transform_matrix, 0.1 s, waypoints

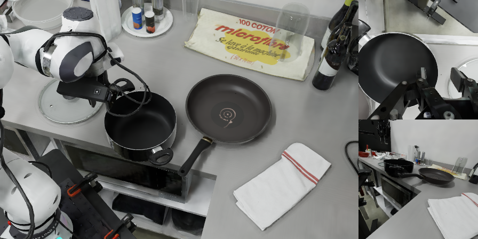R 326 137 234, -1 0 -100, -55 84 0, 44. Camera 7 -547 1151, 40 43 -81, 73 -68 1
matrix: -0.838 -0.545 -0.007 0.326 -0.545 0.838 -0.004 0.137 0.008 0.000 -1.000 0.234; gripper: 0.044

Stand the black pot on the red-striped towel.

matrix: -0.818 -0.575 0.004 0.348 -0.575 0.818 -0.004 0.181 -0.001 -0.006 -1.000 0.163
